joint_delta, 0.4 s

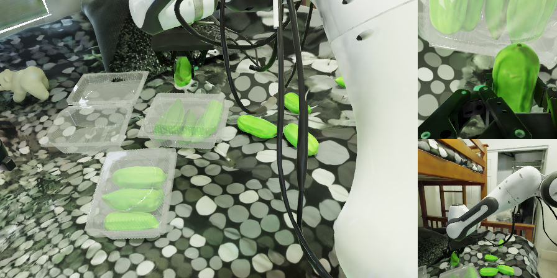R joints 33 44 1 -84 -1 137 26, 634 419 147, 11 9 -99, -13 99 7, 47. Camera -250 176 724, 72 16 -67, 13 -99 -10

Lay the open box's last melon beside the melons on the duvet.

R349350499236506584299459
